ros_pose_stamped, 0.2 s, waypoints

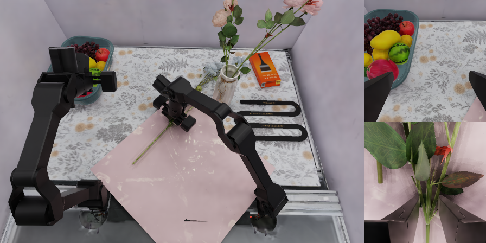R 332 52 18, 0 11 -99, -60 -79 -9, 20. L 358 311 267, 75 1 -66, 2 -100 0, 86. Camera -94 11 845, 46 0 -89, 3 -100 1
right_pose: {position: {x: 0.3320, y: 0.0522, z: 0.0183}, orientation: {x: -0.946, y: 0.319, z: 0.017, w: 0.052}}
right_gripper: {position: 0.0202}
left_pose: {position: {x: 0.3584, y: 0.3108, z: 0.2669}, orientation: {x: -0.912, y: -0.006, z: -0.411, w: 0.005}}
left_gripper: {position: 0.0860}

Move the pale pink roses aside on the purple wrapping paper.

right_pose: {position: {x: 0.3319, y: 0.0521, z: 0.0184}, orientation: {x: -0.947, y: 0.318, z: 0.017, w: 0.053}}
right_gripper: {position: 0.0000}
left_pose: {position: {x: 0.3584, y: 0.3108, z: 0.2669}, orientation: {x: -0.911, y: -0.006, z: -0.411, w: 0.005}}
